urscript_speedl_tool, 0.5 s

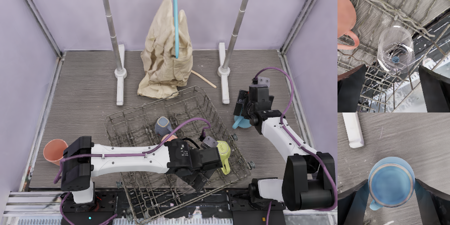R 306 871 500, 17 70 70, 97 0 -24, 73. L 49 848 237, 21 94 29, 78 2 -63, 88. Camera 977, -2 87 49, 100 2 0

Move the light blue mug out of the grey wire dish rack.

speedl(in_tool([-0.002, -0.001, 0.001, 0.00, -0.01, 0.00]), a=5) # right
rq_move(162) # right
speedl(in_tool([-0.015, 0.001, 0.034, 0.00, 0.00, 0.00]), a=5) # left
rq_move(0) # left
